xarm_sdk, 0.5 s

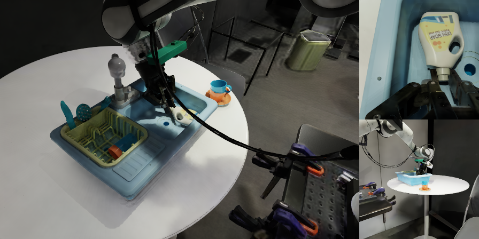R 590 -46 58, -58 4 -82, 6 100 0, 18. Camera 338 432 524, 30 -66 -69, -87 -49 9
arm.set_servo_cartesian([590.3, -45.5, 58.0, 179.7, -35.4, 176.5])
arm.set_gripper_position(184)

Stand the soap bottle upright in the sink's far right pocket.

arm.set_servo_cartesian([602.3, -42.6, 139.4, 179.9, -24.5, 176.0])
arm.set_gripper_position(1)
